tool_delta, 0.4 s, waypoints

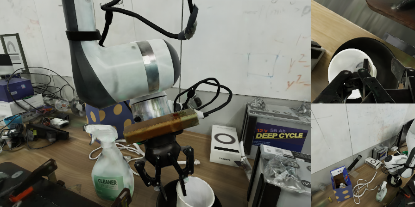R 35 321 278, 25 89 -39, -97 22 -13, 38. Camera 468, -1 35 94, 100 2 0

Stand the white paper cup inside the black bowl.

R510497463500500500500
